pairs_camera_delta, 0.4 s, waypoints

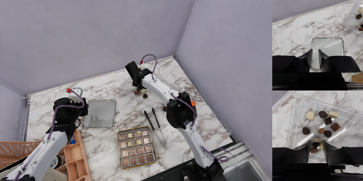R 33 -42 866, 15 -10 98, 97 22 -12, 44. L -297 85 725, 1 -44 90, 100 1 -1, 26. Camera 756, -1 -52 -85

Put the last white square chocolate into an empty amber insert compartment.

R: position x=+2 y=+6 z=+7 rotation rx=-0.7 ry=+0.7 rz=+0.0 grip=-1 | L: position x=+0 y=+0 z=+0 rotation rx=+0.1 ry=+0.0 rz=+0.0 grip=+1
